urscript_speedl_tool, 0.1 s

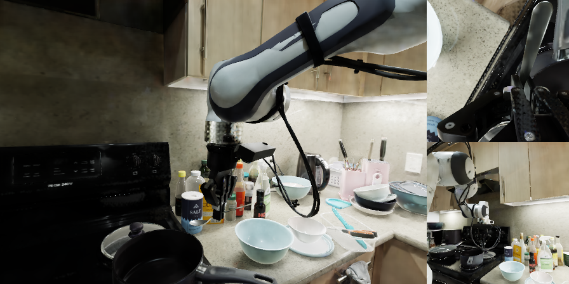R 19 225 472, -3 100 -1, -54 -3 -84, 9. Camera 442, 0 11 99, 100 -3 0

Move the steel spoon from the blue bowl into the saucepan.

speedl(in_tool([-0.037, 0.105, -0.014, -0.03, -0.01, -0.02]), a=5)
rq_move(255)
